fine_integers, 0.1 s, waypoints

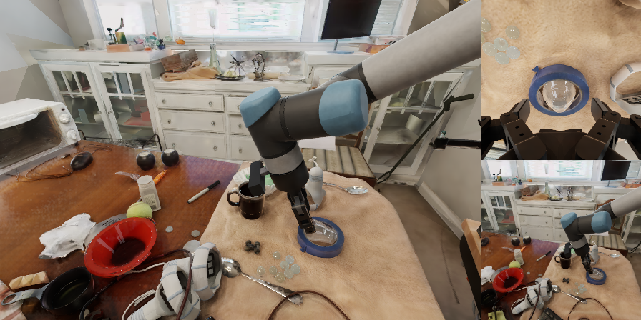R 496 59 79, -38 -19 -91, 44 -90 0, 77. Camera 437 448 451, 45 -73 -52, -85 -52 -1
49585,5907,7912,28970,6697,-6438,7676

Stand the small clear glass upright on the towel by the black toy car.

48155,5453,4661,28791,7020,-6539,6976
